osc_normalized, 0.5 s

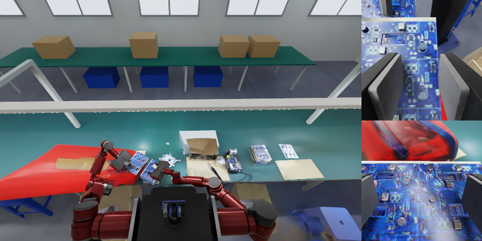R 430 194 159, 41 72 -55, 87 -49 1, 72. L 401 350 217, -31 -54 -79, -87 49 1, 29. Camera -126 -19 1318, 69 -2 -73, -3 -100 1

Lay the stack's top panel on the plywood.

[-0.010, 0.001, -0.028, 0.000, 0.000, 0.000, -0.84, 0.000, 0.000, 0.000, 0.000, 0.000, 0.000, 0.52]
